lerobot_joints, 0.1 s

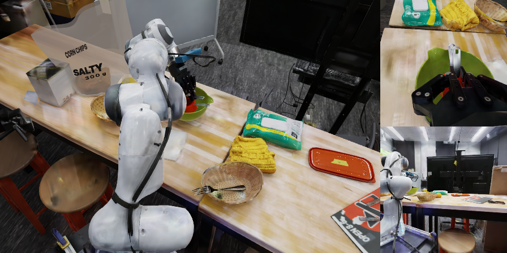R joints 48 42 -1 -63 -30 72 -58, 515 345 98, 1 -70 -71, -97 -18 16, 17. Camera -107 -268 828, 49 49 -72, 72 -69 2
{"j1.pos": 47.8, "j2.pos": 41.8, "j3.pos": -0.8, "j4.pos": -63.4, "j5.pos": -30.2, "j6.pos": 72.1, "j7.pos": -57.7, "grip.pos": 19}

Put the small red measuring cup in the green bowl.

{"j1.pos": 47.3, "j2.pos": 40.2, "j3.pos": -0.8, "j4.pos": -67.6, "j5.pos": -30.5, "j6.pos": 74.9, "j7.pos": -57.2, "grip.pos": 1}
